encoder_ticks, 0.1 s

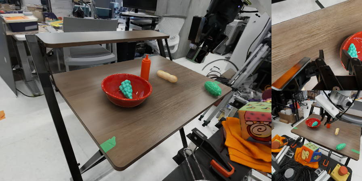R joints 4 7 -8 -140 35 143 -20, 483 16 165, 5 34 -94, 22 91 34, 37. Camera 260 426 291, 63 -57 -53, -60 -79 13
2092,2125,1954,457,2447,3670,1820,37

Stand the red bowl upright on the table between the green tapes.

2091,2200,1981,511,2533,3689,1770,38
